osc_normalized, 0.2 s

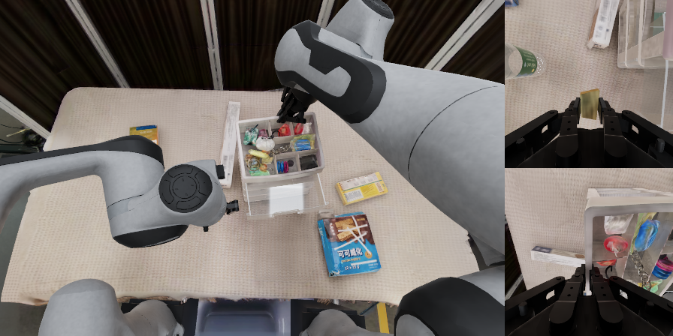R 540 -79 239, -5 35 -93, -98 -19 -1, 5. L 291 84 166, 11 1 -99, 19 -98 1, 24. Camera 146 -14 849, 37 1 -93, 5 -100 1

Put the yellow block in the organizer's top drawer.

[0.000, 0.000, 0.000, 0.000, 0.000, 0.000, 1.00, 0.031, -0.090, 0.199, 0.030, -0.048, 0.013, 1.00]
